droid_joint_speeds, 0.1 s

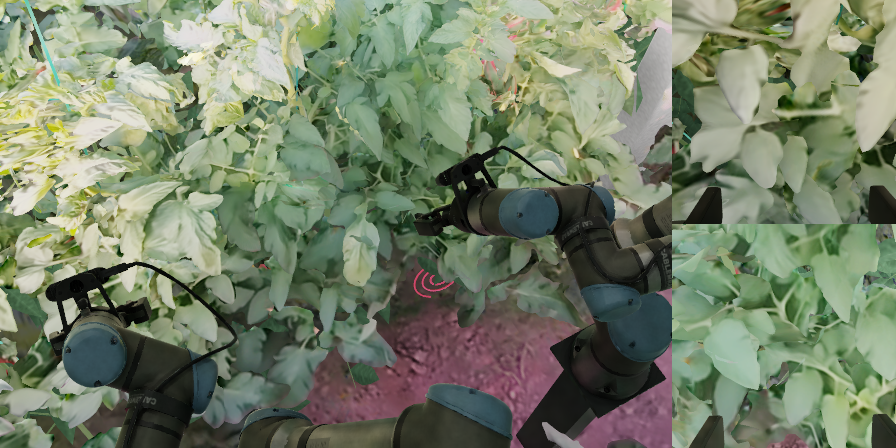R joints -15 -54 -136 -64 56 65, 349 -170 871, 62 6 -79, 9 -100 0, 87. L joints -40 -49 -124 -76 64 49, 380 439 972, 57 -4 -82, -7 -100 0, 87. Camera -238 353 2193, 43 -23 -88, -47 -88 0

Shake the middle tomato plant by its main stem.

[0.02, 0.00, 0.00, -0.01, 0.00, 0.02, 0.00, 0.00, 0.00, -0.02, 0.02, 0.00, 0.00, 0.00]
